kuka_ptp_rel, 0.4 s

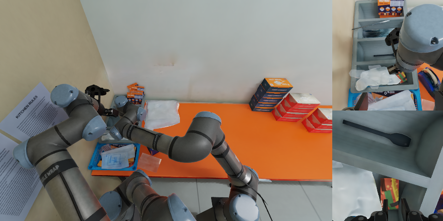R joints -28 -134 -62 -75 90 43, 476 316 107, 0 0 -100, 33 -94 0, 22. L joints -45 -54 -111 -86 70 42, 374 361 409, 46 -3 -89, -2 -100 2, 88. Camera -80 46 975, 66 1 -75, 2 -100 0

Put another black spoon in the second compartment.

R: PTP_REL {A1 -4.85, A2 3.44, A3 -6.35, A4 2.87, A5 -0.04, A6 -9.50}
R: GRIP(21.7)
L: GRIP(87.6)
